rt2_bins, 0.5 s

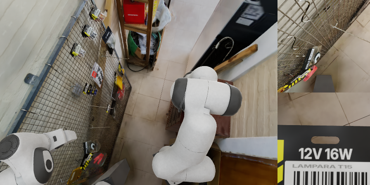R 250 -571 165, 8 4 -100, 43 -90 0, 41. L 321 233 501, -2 0 -100, 1 -100 0, 78. Camera 169 -118 1219, 29 -13 -95, -44 -90 -2

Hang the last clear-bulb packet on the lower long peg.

0 169 223 156 134 117 170 133 128 128 128 128 128 128 0
